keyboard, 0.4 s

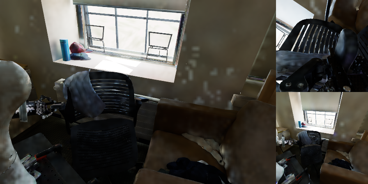R -423 519 753, 87 12 49, 18 83 -53, 25. Camera 807, 3 47 88, 100 -7 0

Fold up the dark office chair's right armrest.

> a10 r27 w8 k13 q2 l4 x24
